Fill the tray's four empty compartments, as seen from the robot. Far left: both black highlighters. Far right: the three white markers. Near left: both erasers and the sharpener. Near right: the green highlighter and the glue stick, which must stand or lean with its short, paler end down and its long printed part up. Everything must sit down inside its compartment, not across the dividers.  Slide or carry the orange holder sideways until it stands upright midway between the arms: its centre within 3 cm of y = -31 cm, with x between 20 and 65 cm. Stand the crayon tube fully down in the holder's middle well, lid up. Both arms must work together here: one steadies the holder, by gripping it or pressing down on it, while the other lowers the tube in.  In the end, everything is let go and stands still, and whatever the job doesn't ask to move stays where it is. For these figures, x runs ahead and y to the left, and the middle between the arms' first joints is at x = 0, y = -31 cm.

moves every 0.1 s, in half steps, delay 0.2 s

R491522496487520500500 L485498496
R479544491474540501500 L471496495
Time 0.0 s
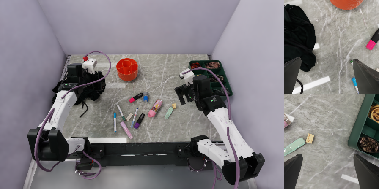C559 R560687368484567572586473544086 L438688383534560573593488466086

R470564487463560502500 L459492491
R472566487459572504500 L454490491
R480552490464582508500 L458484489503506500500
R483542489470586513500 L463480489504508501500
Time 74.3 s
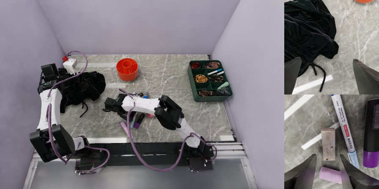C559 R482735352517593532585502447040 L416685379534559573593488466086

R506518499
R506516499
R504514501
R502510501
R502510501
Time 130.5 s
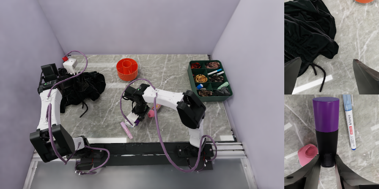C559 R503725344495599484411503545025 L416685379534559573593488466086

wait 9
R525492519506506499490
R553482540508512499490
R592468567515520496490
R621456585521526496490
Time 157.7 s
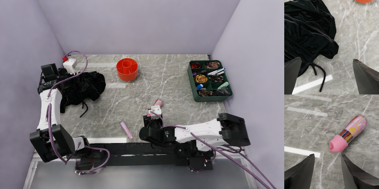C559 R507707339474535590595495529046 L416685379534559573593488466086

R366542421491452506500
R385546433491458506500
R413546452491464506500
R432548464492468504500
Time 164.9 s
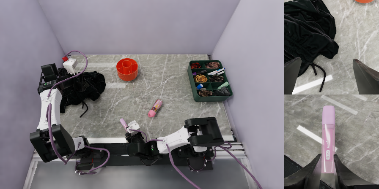C559 R482716324448539576582500557021 L416685379534559573593488466086

R650498556462484448490
R663520551457478437490
R664532542453472429490
R657524534449470431490
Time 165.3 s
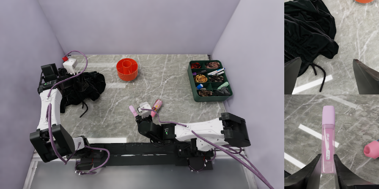C559 R500702340453550573585504552021 L416685379534559573593488466086

R645506530449468438490
R638498527447466444490
R636498526447466447490
R633496526445464450490
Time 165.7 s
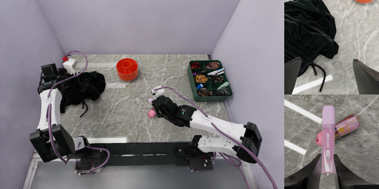C559 R526700354471573562586491551021 L416685379534559573593488466086

R628498530443466452490
R629498532442468454490
R627498534444470458490
R628496537445472460490
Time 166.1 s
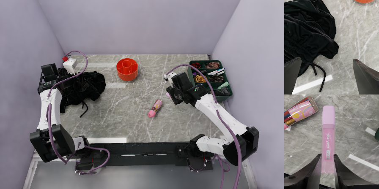C559 R550695366489588546583482553021 L416685379534559573593488466086

R630496541448474463490
R632496545449478464490
R633500546452480464490
R638502550455484461490
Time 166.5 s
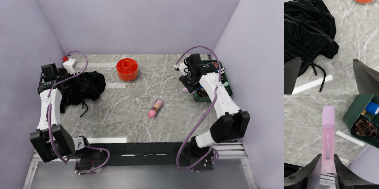C559 R572692376506596528577478559021 L416685379534559573593488466086

R641502552461488458490
R643502556467492455490
R645502557471496453490
R645500560475500451490
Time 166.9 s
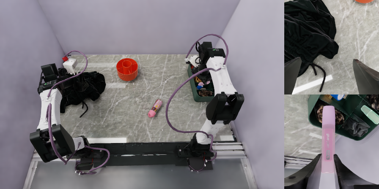C559 R596690388526595516572470562021 L416685379534559573593488466086

R624518552475500461490
R604534541475498471490
R564558521476496485490
R536572512479494494490
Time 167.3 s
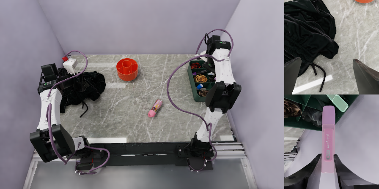C559 R617690398546588509567459562021 L416685379534559573593488466086

R510582507482492501490
R498598503479492504490
R492606501477494507490
R490610500476496509490
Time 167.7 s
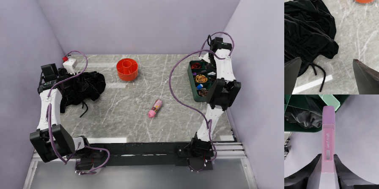C559 R622696399549587505565459564021 L416685379534559573593488466086

R486608502474496511490
R481608498473496512490
R479598494474496511490
R476588492476496512490
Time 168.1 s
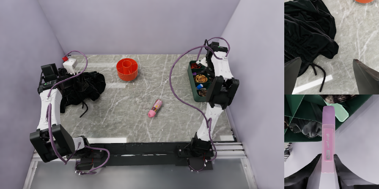C559 R622705400548588500566464566021 L416685379534559573593488466086

R474580491479496511490
R472574491482496511490
R473566489484496511490
R473560489484496511490
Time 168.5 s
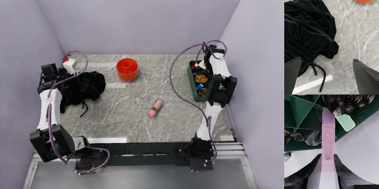C559 R622711400547588496566467568021 L416685379534559573593488466086

R473554489484496511490
R476552489484496511490
R474552488484496511490
R476552489484496511490
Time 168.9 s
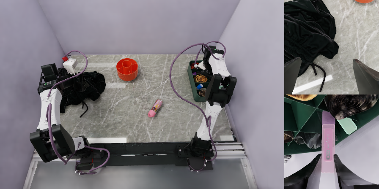C559 R622712400547588496566468568021 L416685379534559573593488466086

R476546489487496510490
R483532492491498508490
R491512496
hold
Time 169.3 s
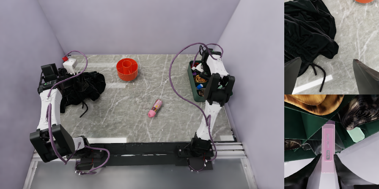C559 R619719398544589491566475571021 L416685379534559573593488466086

R501494498
R503494500
R503494500
R503494500
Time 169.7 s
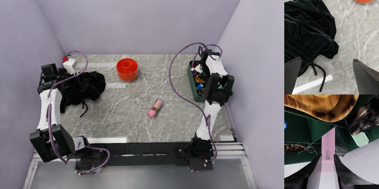C559 R618719398543590491566475571021 L416685379534559573593488466086

R503494500
R503494500
R503494500
R503494500
R503494500
R503494500
R502494501
R502494501
R502496501
R502494501
R502496501
R502496501501500498528
R502496501501500498528
R502496501501500498526
R502496501
R502496501
R502496501
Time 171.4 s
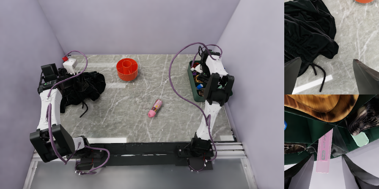C559 R618719398543590491566475571048 L416685379534559573593488466086

R502496501
R502496501
R502496501
R503496500
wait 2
R495464494 L505478506500500500460
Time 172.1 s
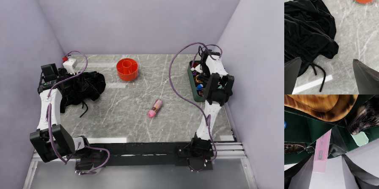C559 R618719398543590491566475571048 L416685379534559573593488466086

R488430489 L511456516500500500460
R452402474501478506500 L531452546504504501460
R417386457500454510500 L549460575506506502478
R368418435495430516500 L567492594504506501482
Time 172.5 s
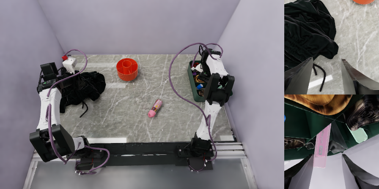C559 R618713398544590493566474571048 L416680381534558574593489465043

R334462427487414523500 L569506610506504502492
R322510430481410525500 L565504622512502501500
R322534440478408526500 L562496630518500503500
R324544444478410526500 L562494633520500503500
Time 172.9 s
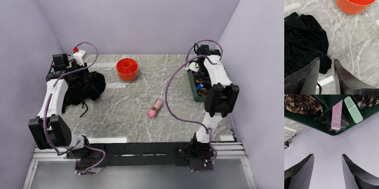C559 R597697385539592509539475589048 L429683394540560569590488458026

R324542441479410524500 L565494632523502503500
R323542436477412523500 L566500631523502503500
R324546431476412522500 L566504631523502503500
R326554428473414519500 L568508629522502501500
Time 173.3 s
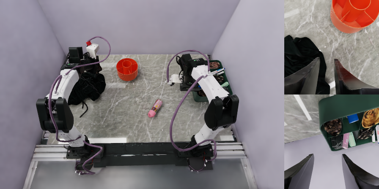C559 R572699375526595516498484599048 L440687412543557570588491453026

R328558425471414515500 L568510629523504500500
R331562422469416511500 L567512624523504500500
R330564419467416510500 L566516618521504499500
R344572421467420507500 L558516599520504500500
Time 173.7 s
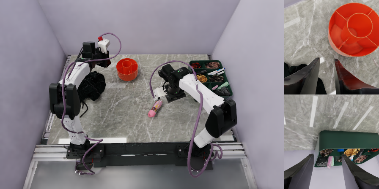C559 R547702364513598517457490590048 L451694430545553572586495449026

R354582424466424502500 L550516586518504499500
R382586440470438500500 L536518562516502499500
R406584451473446499500 L527514551516502499500
R439578468477458500500 L518514536516502499500
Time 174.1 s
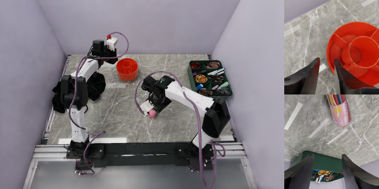C559 R527709353507599511427498568048 L459701442548550572584497446026

R460574477479466501500 L514510528516502499500
R476564479480476500500 L513498522513502500500
R485556476481482498500 L511496516510500500500
R490546477482488497500 L510502510507500500500
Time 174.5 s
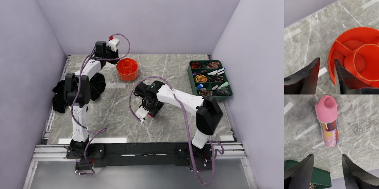C559 R520714352503600508417498556048 L460704445549547574584498446026

R494542475484490495500 L511504508
R495542476484492495500 L510506507
R497542475484492495500 L509508504
R497538478485494496500 L508510503
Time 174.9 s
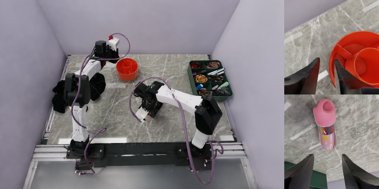C559 R520716352503600507416499554048 L460703446549545575584499446026

R498524483490496497500 L504510501
R497508490 L500510500
L497508500
L497504500
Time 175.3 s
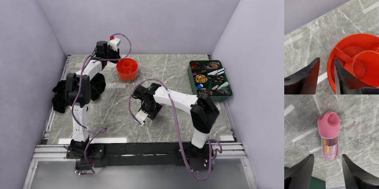C559 R519720349505600501415504552048 L461703446549544575584500445026

hold
hold
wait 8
R501518498502500501515 L505516496
R500540497503500500515 L510532493
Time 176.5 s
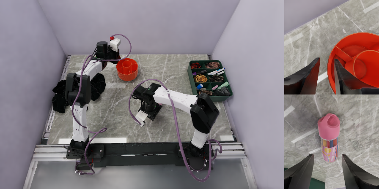C559 R519720349504600501414503552048 L461704446549545575584500446026

R498558496503502500511 L510542493
R492560497 L512538497
R489548504508504503500 L512522504
R490542507506504505500 L509512504
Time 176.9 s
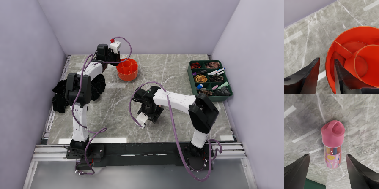C559 R520727347506600500414505551063 L461710445548546574584500446026

R490534510506504505500 L506506505
R490534510505504504500 L505506504
R494528508506504502500 L505506504
R495524506 L505508504
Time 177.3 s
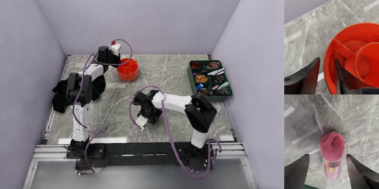C559 R519732346505600501414504551063 L462712445548545575584500446026

R497522508 L503510502
R497522508 L502510501
R498518509 L502508501
R498518509 L502506501
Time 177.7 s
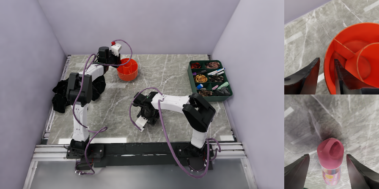C559 R519735347504600501414503552063 L462713445548545575584500446026

R500520510
R500518510
R502514507
R502508507
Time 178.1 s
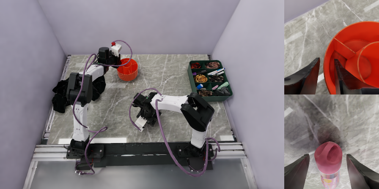C559 R518737347504600502414502552063 L462714445548545575584500446026

R502506507
R502506507
R505506506
R504504505
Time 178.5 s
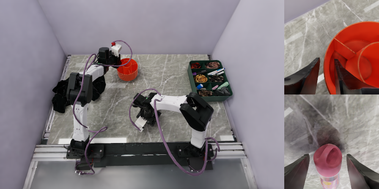C559 R518738347503600502414502552063 L462714445548545575584501446026

R505504504
R502502504
hold
hold
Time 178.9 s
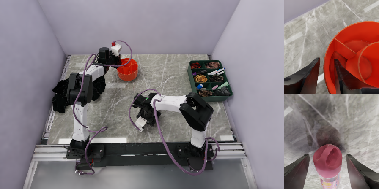C559 R518738348504600503415502552063 L462714445548545575584501446026

hold
hold
R502500501498500499460 L503498500500502500474
R500500500498500499460 L502498501500502500474
R500500500498500499460 L502498501500502500484
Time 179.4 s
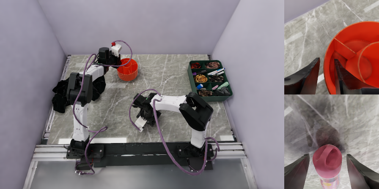C559 R518738348504600503415502552052 L462714445548545575584501446016

R500498500500498500460 L500500500
R500498500500498500460
R500498500500498500460
R500478500 L512500501
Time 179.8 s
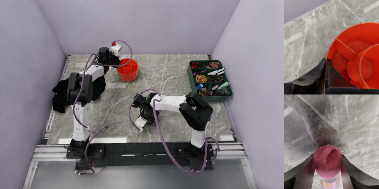C559 R518738348504600503415502552041 L462714445549544575584500446004

R500458500 L523500500
R500420500 L542500501
R496382502 L559500502
R491390506502500507490 L576500502
R492414504504500508490 L580500503
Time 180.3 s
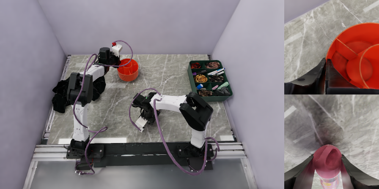C559 R519734347508600500415506552041 L465714445549544575583501444004

R501450498 L573502503
R502470497 L565502504496494499496
R496472502504500505490 L548502503496494499496
R491472506505500506490 L538502503496492499496
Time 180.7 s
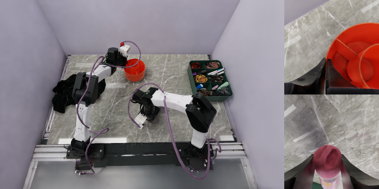C559 R519727347507600501415506552041 L478714446551544574582502443004

R490472507507500508490 L522502501496494499496
R490474507507500508490 L512502501496494499496
R494482505504500505490 L506502499496494499496
R498492503 L503502500496496499496
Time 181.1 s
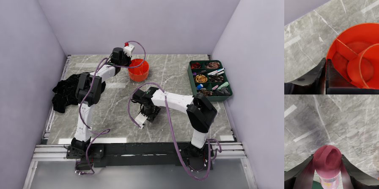C559 R519724347506600502415504552041 L482714446550544575582502443004

L504502498496496499496
R500506500 L504502501496496499496
R500506500 L503502500
R500506500
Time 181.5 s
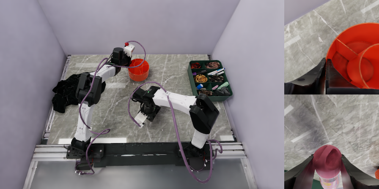C559 R518723348504600503415502552041 L482714446550544575583502444004

R500506500 L496502499
R500506500 L494502501
R500506500 L494502501
R500504500 L494502501
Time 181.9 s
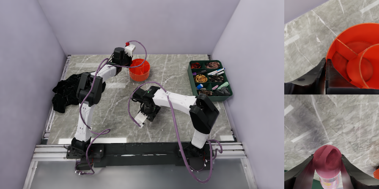C559 R518723348504600503415502552041 L483714446550544575583501444004

R500506500 L494502501
R500504500 L494502501
R500504500 L494502501
R500504500 L494502501
R500504500 L496502499
hold
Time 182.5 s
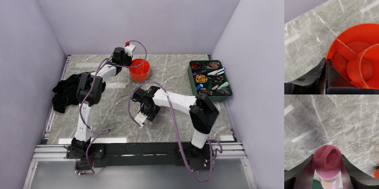C559 R518723348504600503415502552041 L483714446549545575583501444004

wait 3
R482490527502518517490
R466478552504534531490
R451462581507552548490
R439450597508560559490
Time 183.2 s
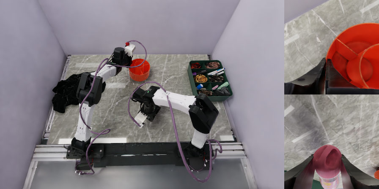C559 R518723350502600502417501556041 L483714446549545575583501444004

R435440602506562565490
R434434603504562568490
R434424610503560572490
R435416616503558575490
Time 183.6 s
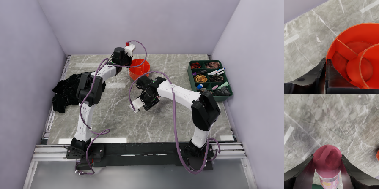C559 R511716365478597510441479578041 L483714446549545575583501444004

R438404621504554578490
R440394625504552581490
R444380630503546585490
R447370633502542590490
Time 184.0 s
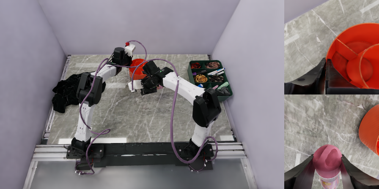C559 R505705384455586522476465590041 L483714446549545575583501444004

R448362634500536593490
R450356633500530596490
R448358624497518596490
R449358614497510596490
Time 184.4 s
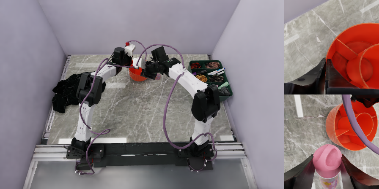C559 R502690406434566535513464592041 L483714446549545575583501444004

R449372597497498590490
R448382581496490585490
R453398562496482575490
R455408546495476566490
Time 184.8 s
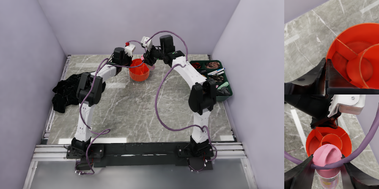C559 R499678425418540540535479591041 L483714446549544575583501444004

R461422528496472558490
R468428519497470550490
R474438508499470542490
R479444504501470536490
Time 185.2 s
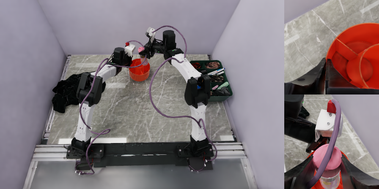C559 R495673433408520533533497594041 L483714446549544575583501444004

R485448496505476526490
R489450492510482520490
R491450486512488514490
R491450488514492511490
